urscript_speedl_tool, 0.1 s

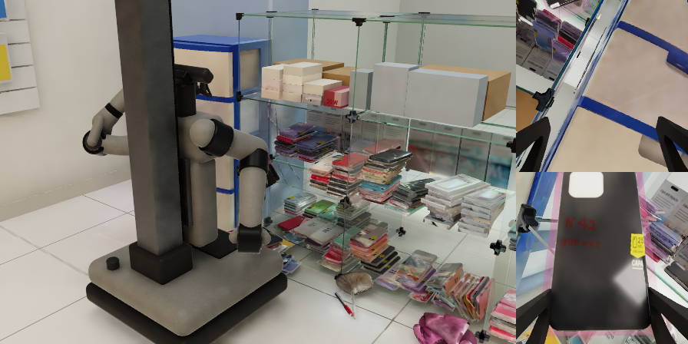R 17 673 1815, 10 8 99, 86 -51 -5, 77. L -218 394 1877, 49 64 59, -87 40 30, 90. Camera 1031, 0 34 94, 100 0 0

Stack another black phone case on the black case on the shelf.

speedl(in_tool([0.009, 0.101, 0.099, -0.25, -0.36, 0.17]), a=5) # right
rq_move(103) # right
speedl(in_tool([0.000, 0.000, 0.000, 0.00, 0.00, 0.00]), a=5) # left
rq_move(2) # left
